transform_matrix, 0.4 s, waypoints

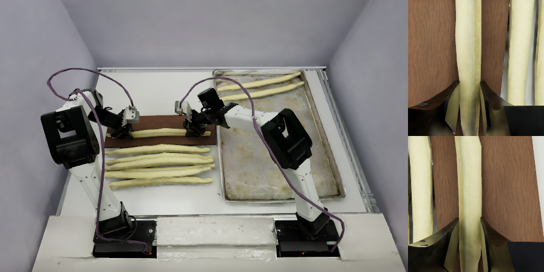R 382 107 40, 5 80 -60, 100 -5 1, 27. L 373 331 40, 7 -67 -74, -99 -11 1, 26. Camera -109 45 859, 50 -1 -87, -1 -100 1
right matrix: 0.023 0.998 0.050 0.382 0.597 -0.054 0.800 0.107 0.802 0.012 -0.597 0.040; gripper: 0.027
left matrix: 0.083 -0.994 0.068 0.373 -0.732 -0.107 -0.673 0.331 0.677 0.006 -0.736 0.040; gripper: 0.026

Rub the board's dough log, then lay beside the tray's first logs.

right matrix: 0.033 0.999 0.044 0.379 0.603 -0.054 0.796 0.106 0.797 0.000 -0.604 0.039; gripper: 0.012
left matrix: 0.079 -0.995 0.060 0.372 -0.730 -0.098 -0.677 0.331 0.679 0.009 -0.734 0.041; gripper: 0.012
